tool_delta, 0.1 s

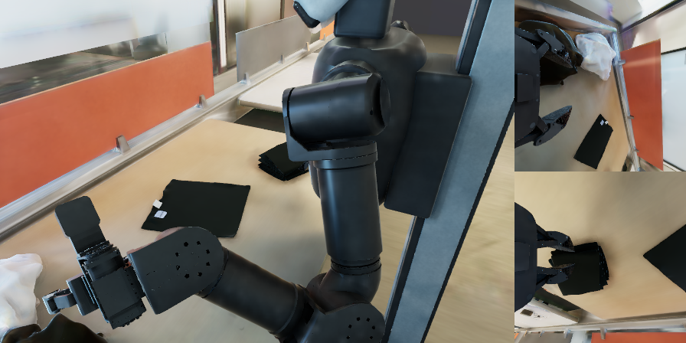R 161 674 1200, -31 80 52, -41 -60 68, 30. L -313 498 453, -53 59 61, 75 0 66, 92. Camera 730, 0 51 86, 100 0 0

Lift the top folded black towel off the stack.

R501497504500500500501
